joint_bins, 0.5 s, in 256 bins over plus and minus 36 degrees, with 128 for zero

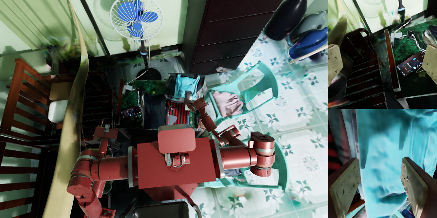R joints 125 -91 -118 -68 -5 65 -52, 536 -180 197, 64 -2 -77, 76 -15 64, 37. L joints 121 86 -75 -116 40 24 -19, 329 411 331, 92 -1 -39, -15 -94 -31, 74. Camera -35 42 1453, 36 -2 -93, -9 -100 -1

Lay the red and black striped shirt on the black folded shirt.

124 128 130 105 127 147 126 173 128 128 128 128 128 128 128 255
